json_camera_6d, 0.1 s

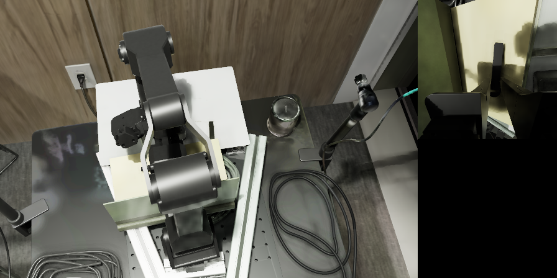R -73 39 865, 7 73 68, -19 -66 73, 12. Camera 904, 0 -45 -89
{"arm": {"position": [-0.073, 0.039, 0.865], "rotation": [-0.980, 0.178, -0.094, -0.189, -0.658, 0.729], "gripper": 0.012}}

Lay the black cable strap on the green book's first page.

{"arm": {"position": [-0.073, 0.043, 0.871], "rotation": [-0.978, 0.180, -0.102, -0.197, -0.661, 0.724], "gripper": 0.000}}
